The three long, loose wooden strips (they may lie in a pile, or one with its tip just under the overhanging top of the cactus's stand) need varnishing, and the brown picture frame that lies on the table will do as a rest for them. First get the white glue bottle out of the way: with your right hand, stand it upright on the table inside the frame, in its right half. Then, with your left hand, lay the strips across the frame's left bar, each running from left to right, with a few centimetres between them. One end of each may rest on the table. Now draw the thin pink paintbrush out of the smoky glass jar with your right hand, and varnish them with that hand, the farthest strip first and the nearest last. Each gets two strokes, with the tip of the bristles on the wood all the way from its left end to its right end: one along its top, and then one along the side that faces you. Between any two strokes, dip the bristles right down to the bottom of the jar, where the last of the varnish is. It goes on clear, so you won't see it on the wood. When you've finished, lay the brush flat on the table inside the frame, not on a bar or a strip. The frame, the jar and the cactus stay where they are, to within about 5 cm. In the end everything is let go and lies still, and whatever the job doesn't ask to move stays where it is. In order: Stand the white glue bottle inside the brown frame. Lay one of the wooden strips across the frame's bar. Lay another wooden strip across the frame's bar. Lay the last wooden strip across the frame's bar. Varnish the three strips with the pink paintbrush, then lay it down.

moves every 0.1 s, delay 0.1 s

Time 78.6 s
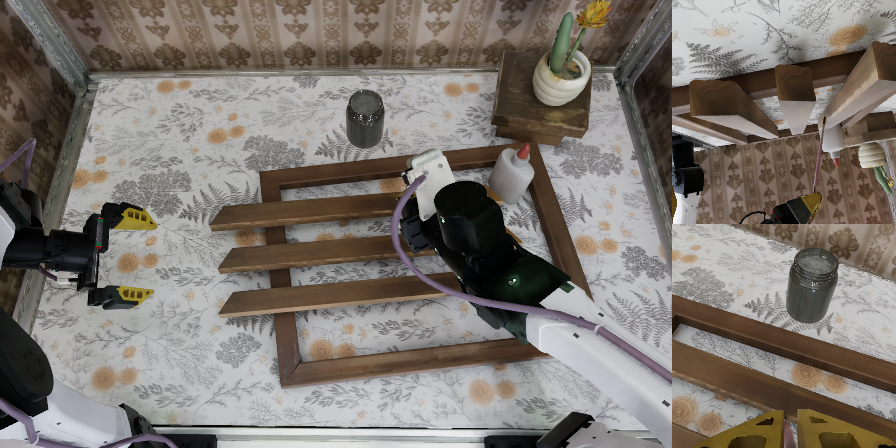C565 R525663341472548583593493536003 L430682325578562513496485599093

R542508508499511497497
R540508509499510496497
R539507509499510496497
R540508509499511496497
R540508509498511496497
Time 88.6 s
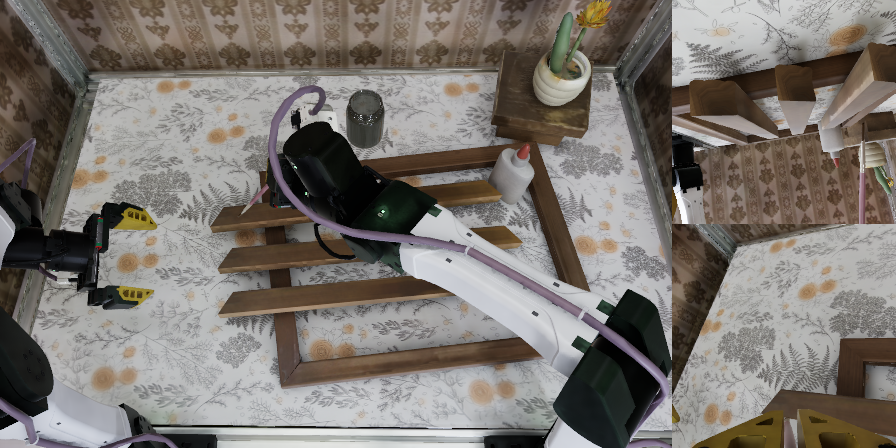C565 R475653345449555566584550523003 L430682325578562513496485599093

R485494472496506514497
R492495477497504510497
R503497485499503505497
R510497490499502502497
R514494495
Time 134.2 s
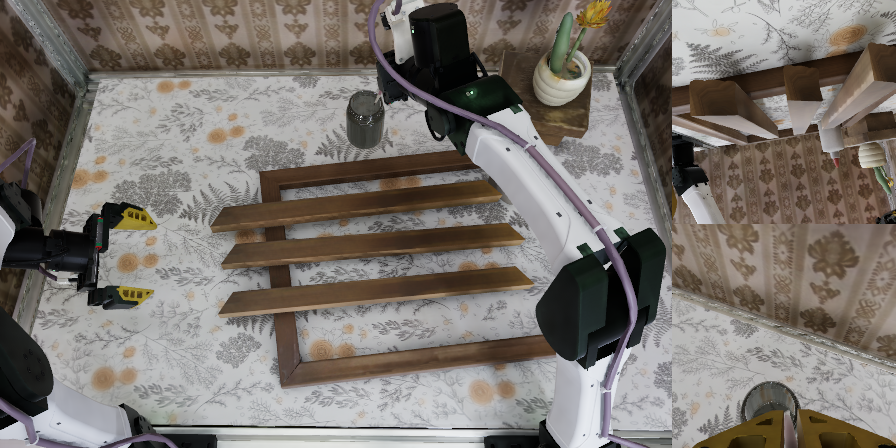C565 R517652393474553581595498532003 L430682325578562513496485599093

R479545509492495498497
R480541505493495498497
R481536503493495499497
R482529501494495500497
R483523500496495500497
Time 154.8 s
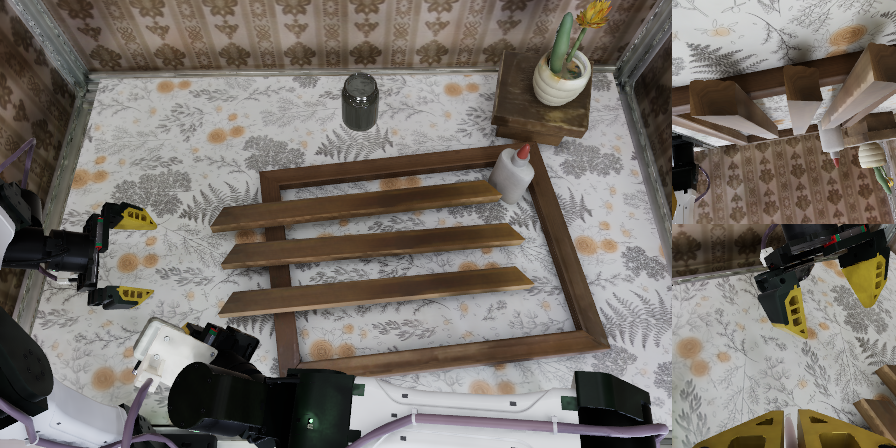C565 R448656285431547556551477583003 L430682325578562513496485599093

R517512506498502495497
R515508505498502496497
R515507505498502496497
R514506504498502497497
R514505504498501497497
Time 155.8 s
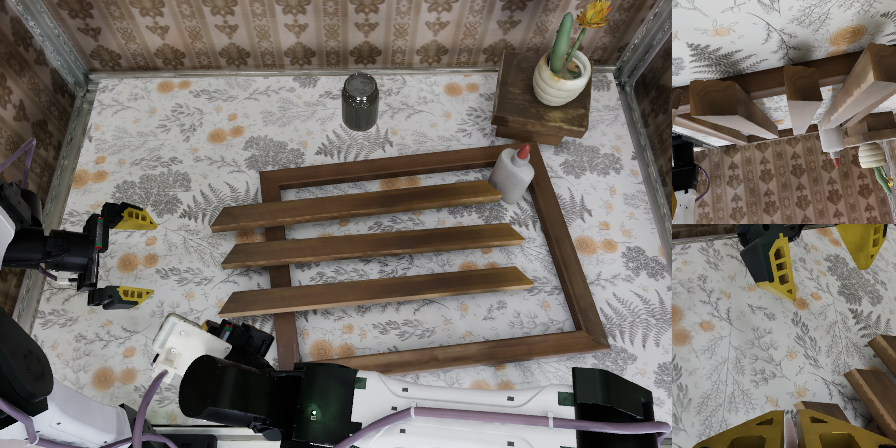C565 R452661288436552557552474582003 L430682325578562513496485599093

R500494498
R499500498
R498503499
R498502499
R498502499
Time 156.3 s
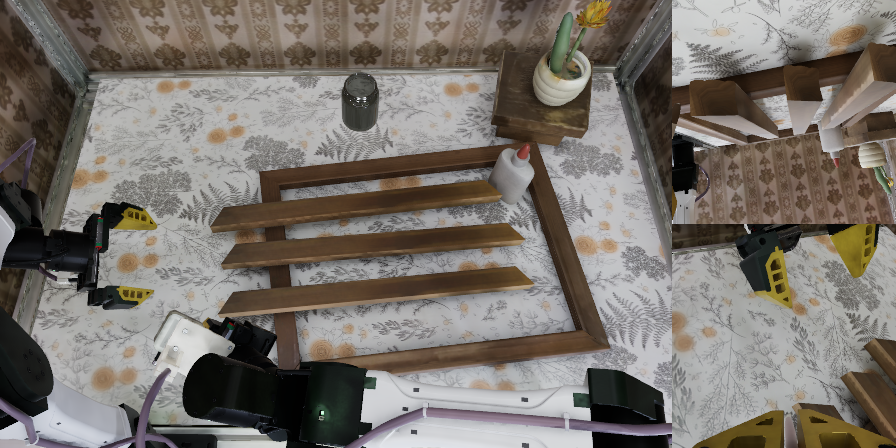C565 R452658287435551556552476582003 L430682325578562513496485599093

R499502500
R499502500
R499502500
R499502500
R499502500
R499502500
R503486502500500498497
R507469503500500496497
R512454522501501501497
R517444540502503507497
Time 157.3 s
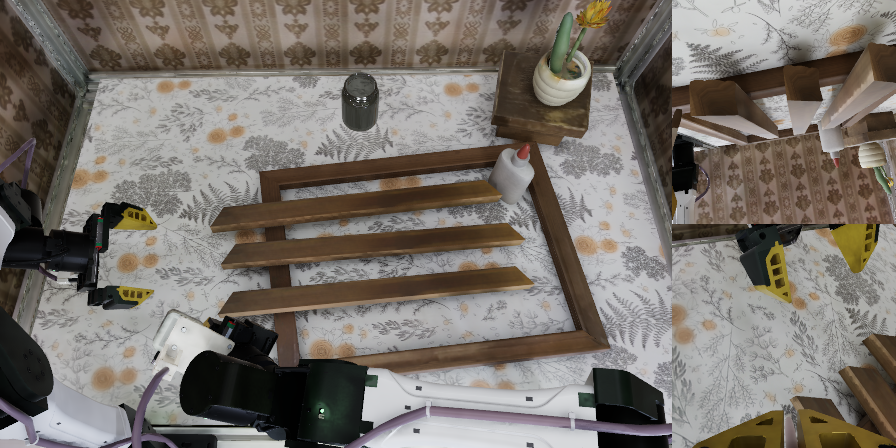C565 R453655288436553556551475582003 L430682325578562513496485599093

R530454556502505507497
R537458561503505507497
R538459560503505509497
R538462559504504509497
R537469559504505509497
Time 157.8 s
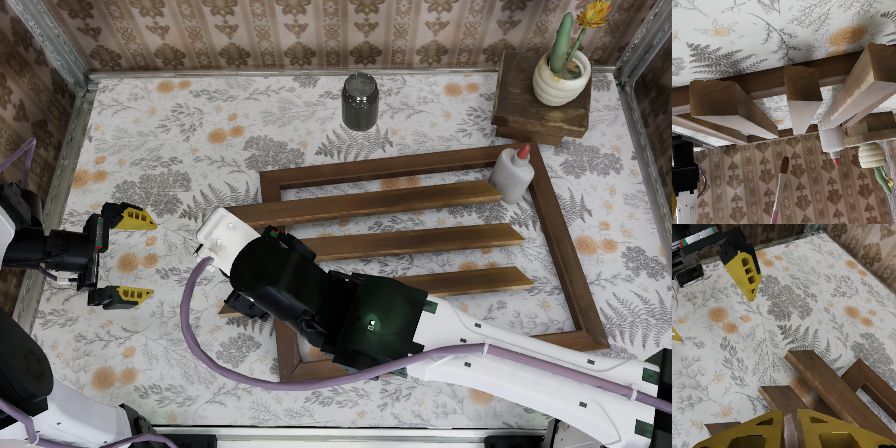C565 R469641316441548565565481573003 L430682325578562513496485599093

R536473560505505509497
R534475560505506511497
R534475560506507512497
R534476561507508513497
R533478562507508513497
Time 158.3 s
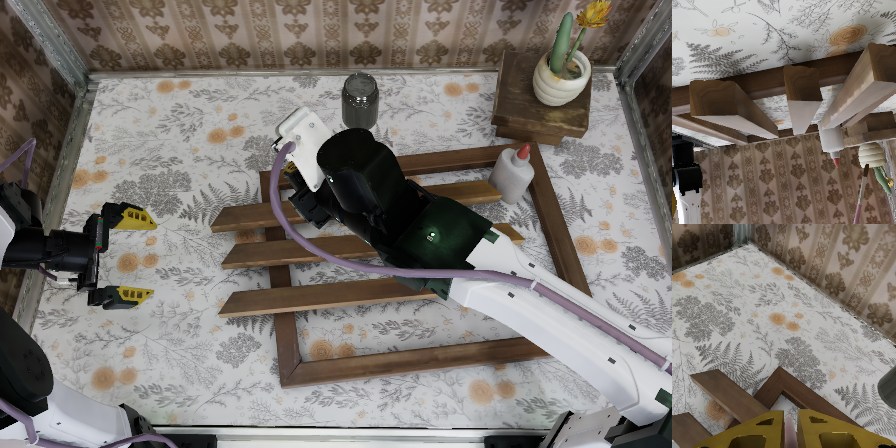C565 R486637341448543574577486562003 L430682325578562513496485599093

R532483564507509512497
R531489566506509511497
R528491568504510511497
R528486568505510512497
R525479564506509512497
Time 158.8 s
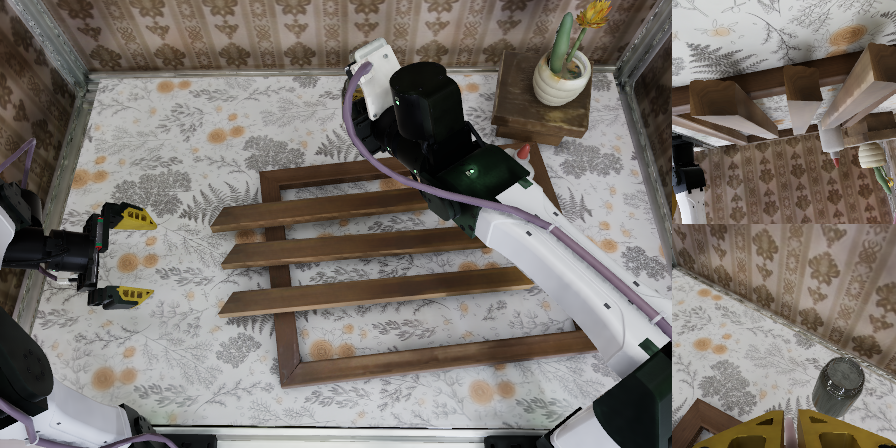C565 R505637367459538583588493546003 L430682325578562513496485599093

R524477560506508511497
R516485552505506509497
R510495545504504506497
R501507534501502504497
R495512527501500502497
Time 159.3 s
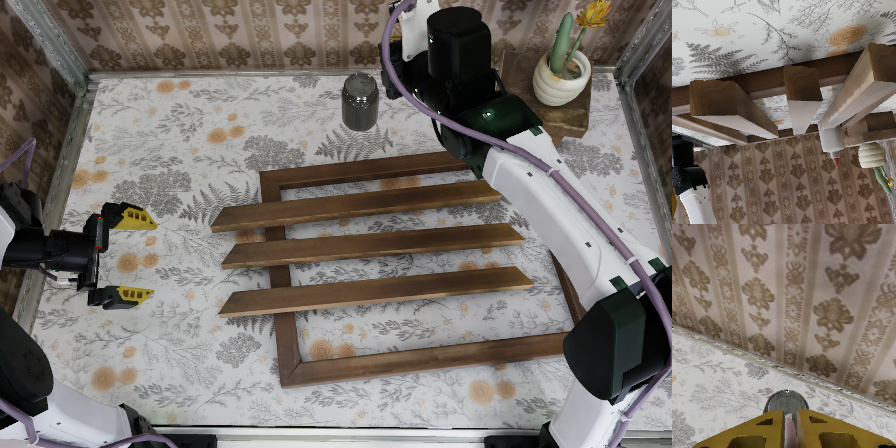C565 R517637389469535588594499534003 L430682325578562513496485599093

R492511519501499502497
R492507515501499502497
R493501513502499502497
R493497512503499502497
R494496510503499502497
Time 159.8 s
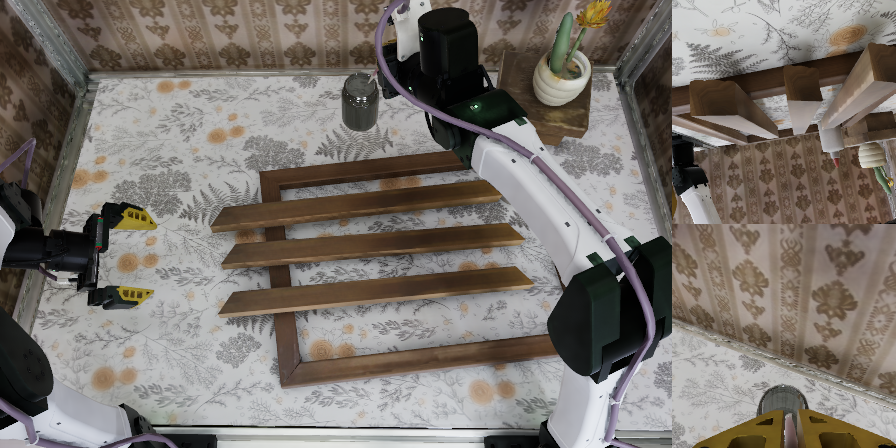C565 R516642392469538587594500534003 L430682325578562513496485599093

R495496509503499502497
R495496509503499502497
R495496509503499502497
R495496509503499502497
R495496509503499502497
R496496507503500502497
R498495505503500502497
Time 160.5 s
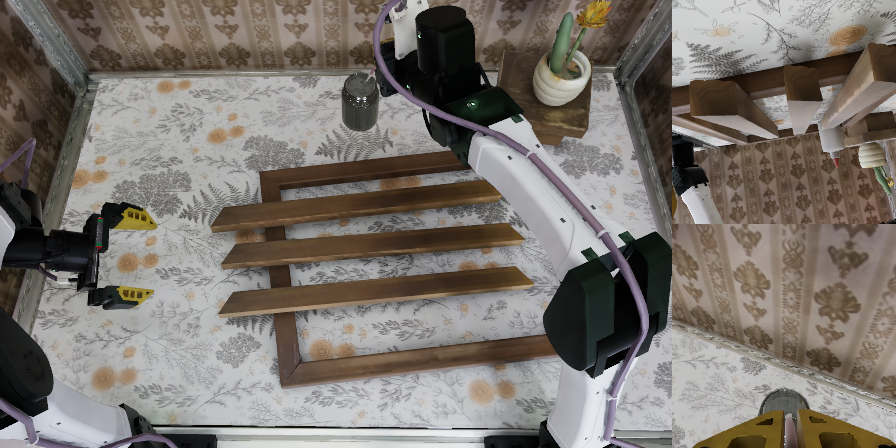C565 R515643393468538587594500534003 L430682325578562513496485599093

R499493503503500501497
R499493502
R500496501
hold
R500503500
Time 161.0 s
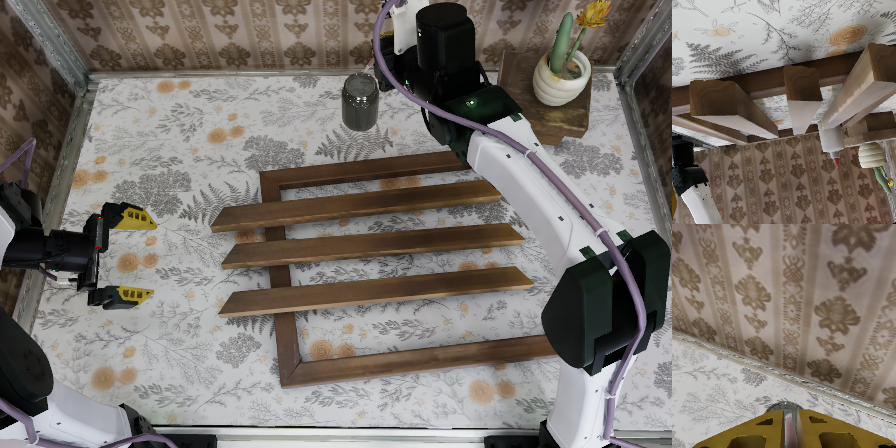C565 R515641394467534588594501534003 L430682325578562513496485599093

R500503500
R500503499
R500503499
R500502499
R500502499
R501502499
R500502499
R500502499
R499515503496500499497
R497528506493500497497
R496539511490500496497
R495543512489500495497
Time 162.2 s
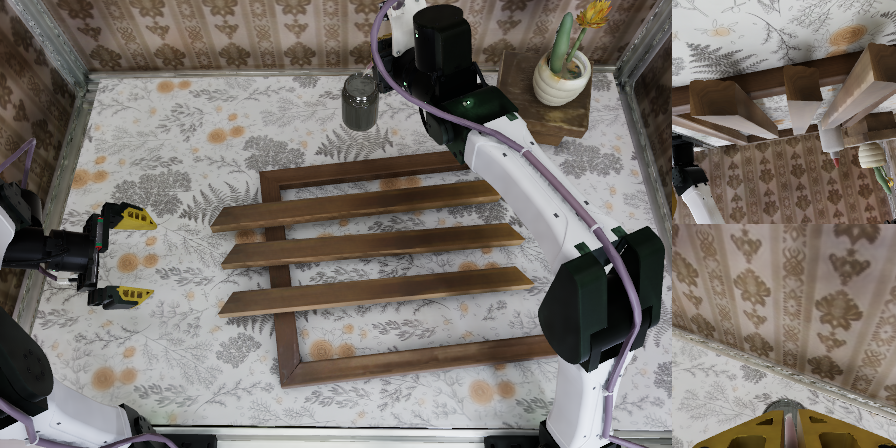C565 R514645396468537587594501534003 L430682325578562513496485599093

R495542512488500495497
R495539511488500495497
R496534510490500496497
R496534509490500496497
R498530506491500496497
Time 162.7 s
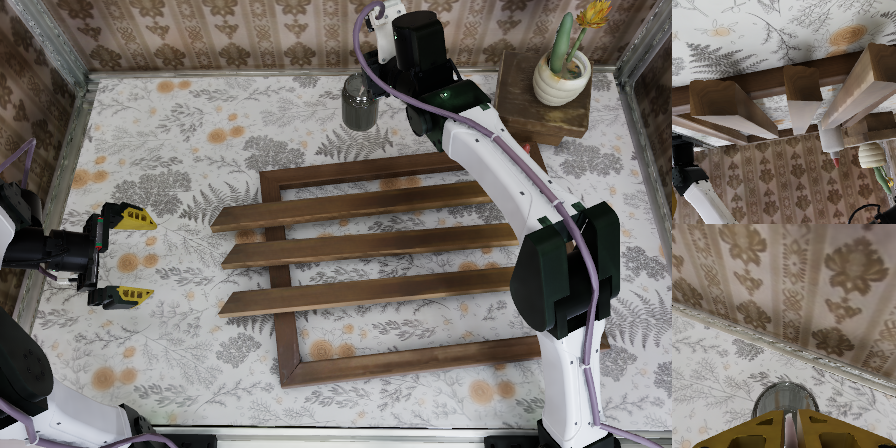C565 R511659402470547583594500534003 L430682325578562513496485599093

R498525506492500496497
R499518503493500497497
R500513502495500498497
R501510499496500498497
R501508498496500498497
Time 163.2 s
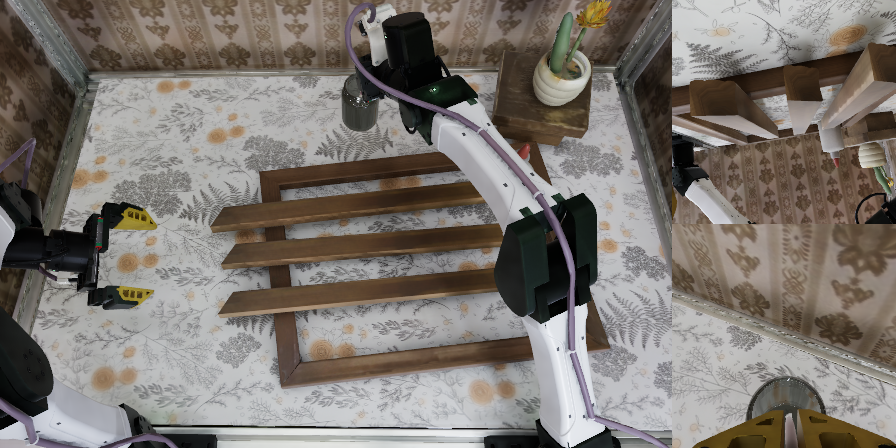C565 R510665406471552580594500534003 L430682325578562513496485599093

R501508498496500498497
R501507498497500499497
R502508497497500499497
R502508497497500498497
R502508497497500499497
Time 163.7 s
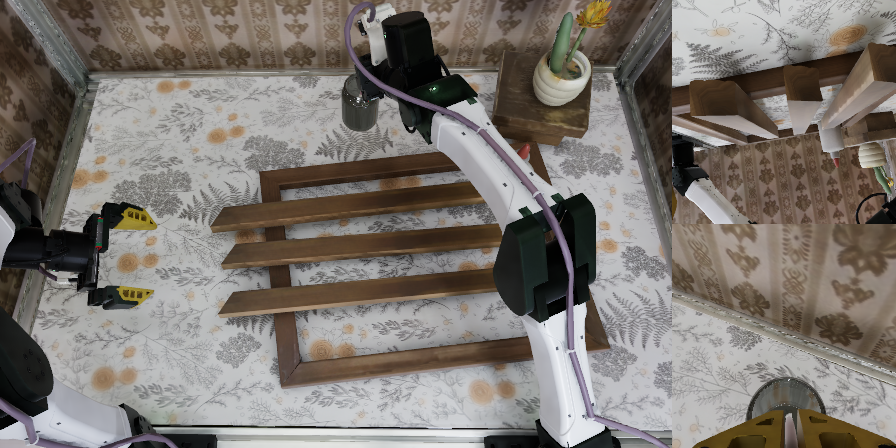C565 R509666406471552580594500534003 L430682325578562513496485599093

R501507498497500499497
R501506499
R501504499
hold
hold
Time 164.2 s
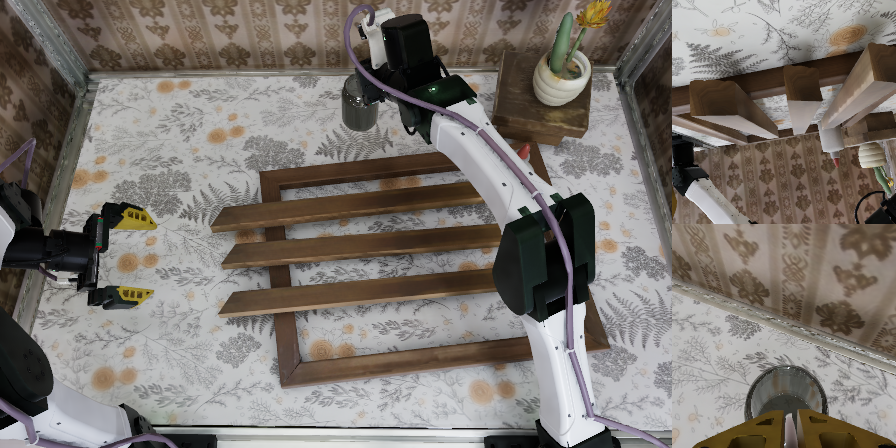C565 R510668405471555579594499534003 L430682325578562513496485599093

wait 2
R503475494506500503497
R505452486513500505497
R508437478516500507497
R511421473518500508497
R510409475520500509497
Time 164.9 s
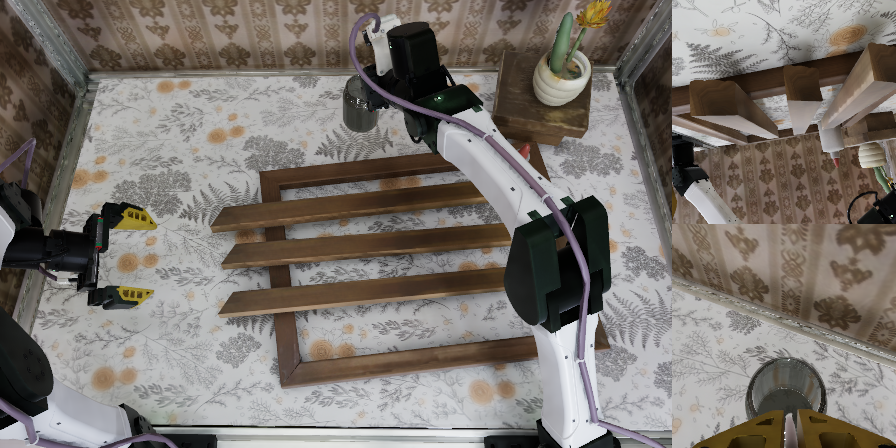C565 R512666401471553580594500534003 L430682325578562513496485599093

R510406475521500509497
R503414470519498507497
R497427463516497505497
R480447449512493501497
R465462438510490499497
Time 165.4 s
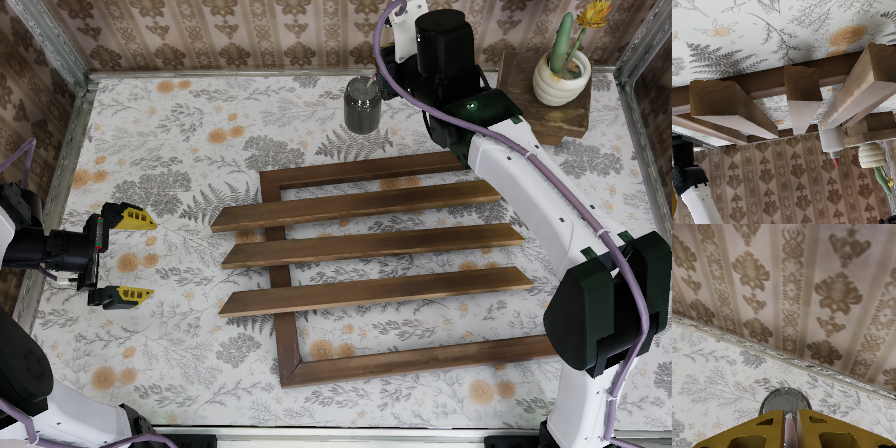C565 R515644391468539586594500535003 L430682325578562513496485599093

R452474428507487496497
R450480426506487495497
R456482428506488494497
R461486428505490493497
R464489428504490493497
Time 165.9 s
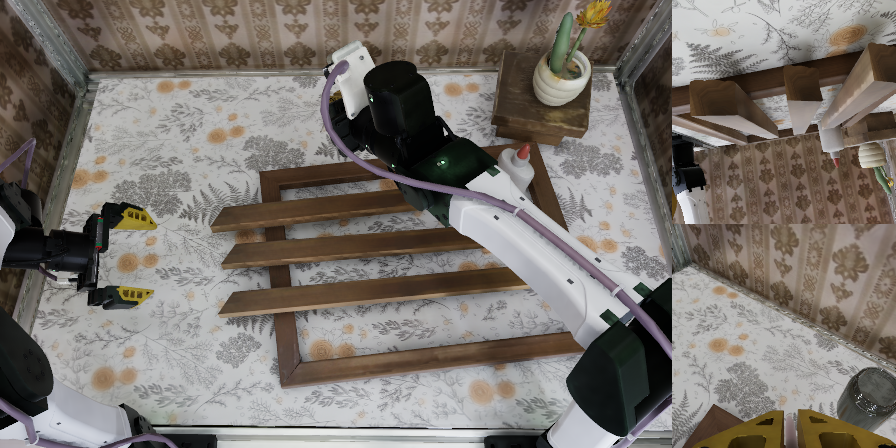C565 R492642362452541578583494555003 L430682325578562513496485599093

R464492428503490492497
R465494428502490492497
R466495429502491492497
R466497428502491492497
R467496429502491493497
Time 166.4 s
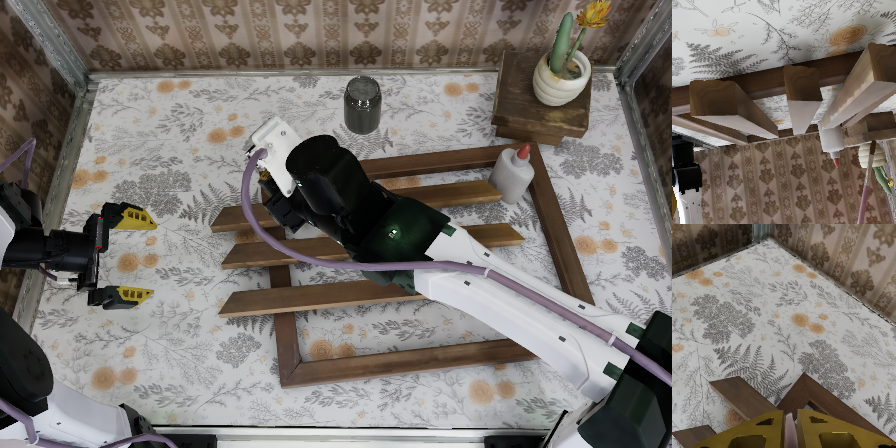C565 R471645334442548566570487570003 L430682325578562513496485599093

R466495430502491494497
R464494433502491494497
R461495437501492495497
R459502439500493495497
R464510444499494494497
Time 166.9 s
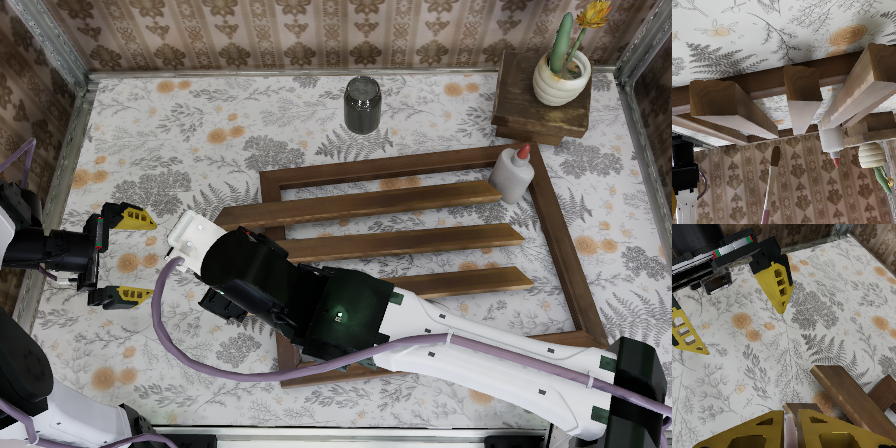C565 R452646305434552554554482582003 L430682325578562513496485599093

R468511447499495494497
R478508460500497495497
R486505470500499496497
R499506485500501495497
R506507495501503495497
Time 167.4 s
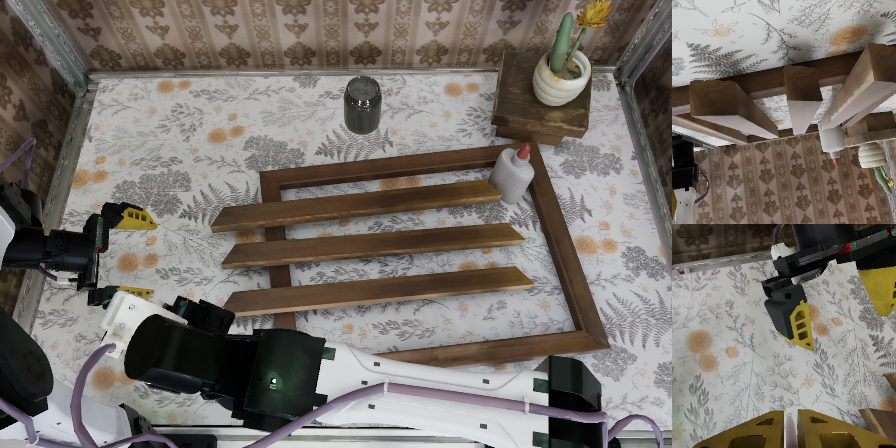C565 R441652288434559547544480588003 L430682325578562513496485599093

R512509504501505495497
R515510509501505495497
R515512509500505495497
R516513508500505494497
R515510507501505495497
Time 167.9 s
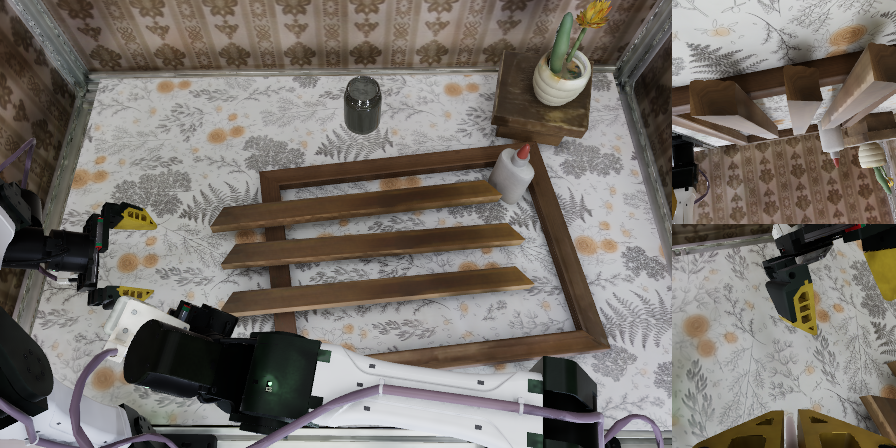C565 R443655289437562547544478587003 L430682325578562513496485599093

R513508506501504496497
R512506504501504497497
R511504504501504498497
R510503504501504498497
R510501504501504498497
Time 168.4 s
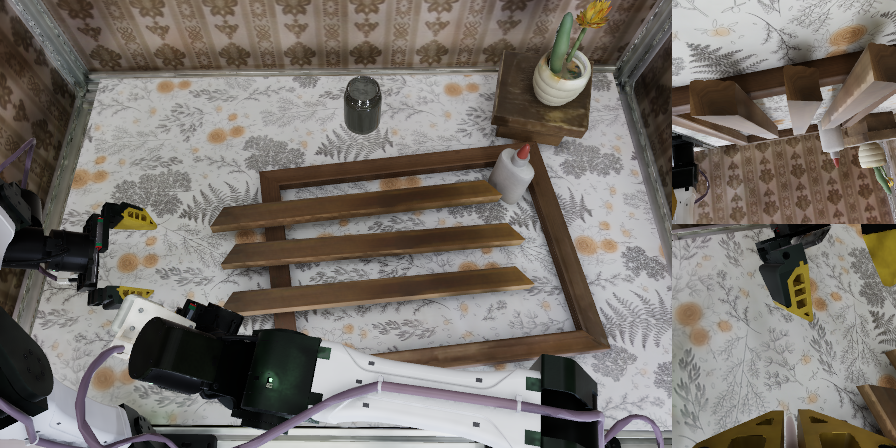C565 R444657289439564547544477587003 L430682325578562513496485599093

R509500504501504499497
R509500504501504499497
R508500504501503499497
R506497502
R504493501
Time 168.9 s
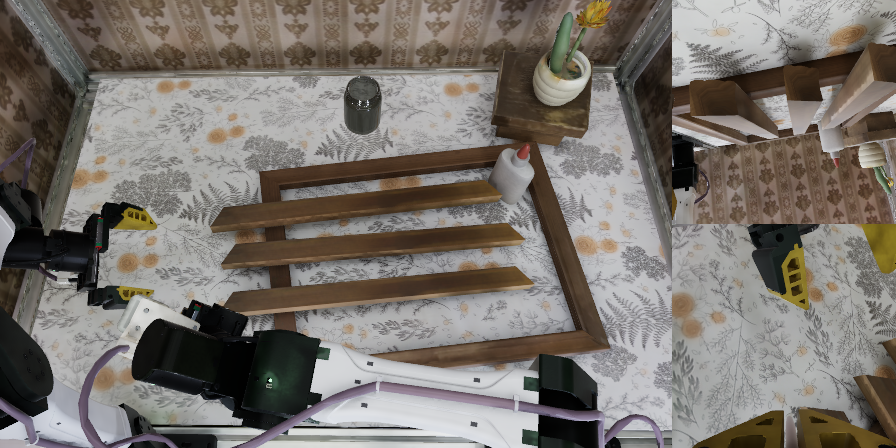C565 R446659290442565549545476586003 L430682325578562513496485599093

R503492500
R502492500
R502492499
R501493499
R500496499
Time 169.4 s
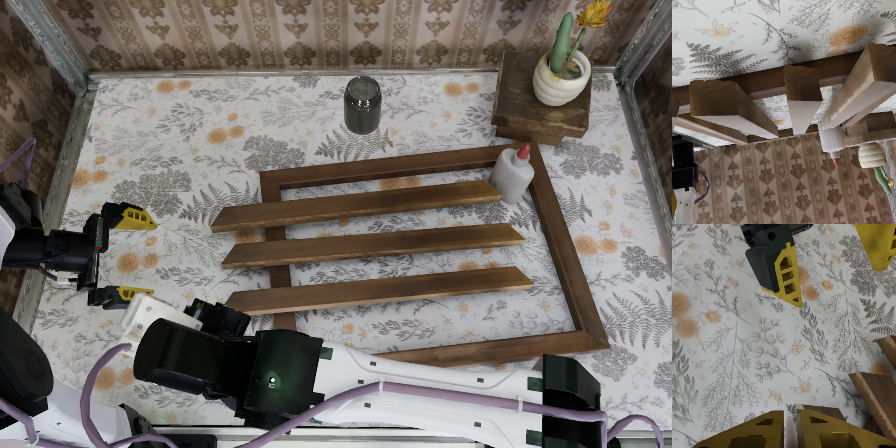C565 R446658290442564550546476585003 L430682325578562513496485599093

R500499500
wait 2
R502502505500501500497
R504503511500502499497
R509504513500503499497
R513502513500503499497
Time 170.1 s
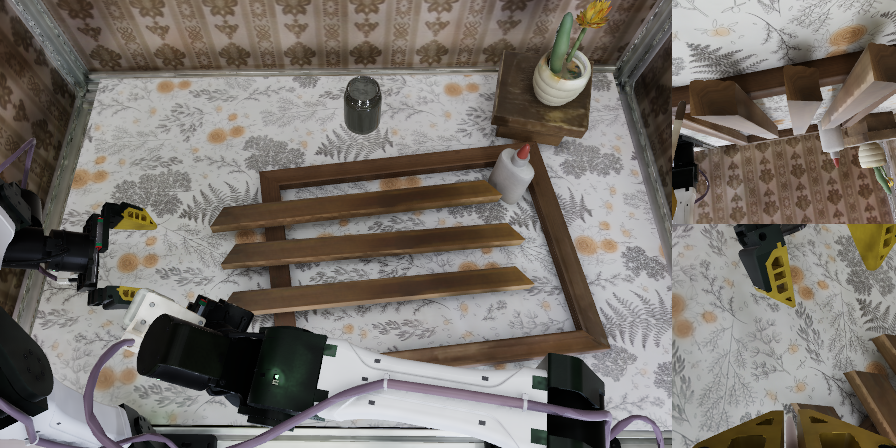C565 R447658292443565551547476585003 L430682325578562513496485599093

R519502509500503499497
R522499507500502499497
R528498507500503499497
R531498507500503499497
R535500508500504499497
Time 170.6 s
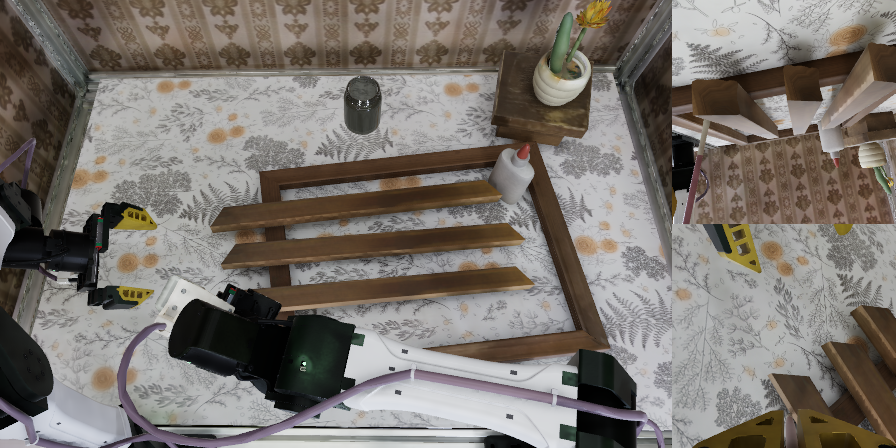C565 R457659296447567552550475583003 L430682325578562513496485599093

R537502508500504498497
R538503508500504498497
R538503508500504498497
R539504508500505498497
R540504508500505498497
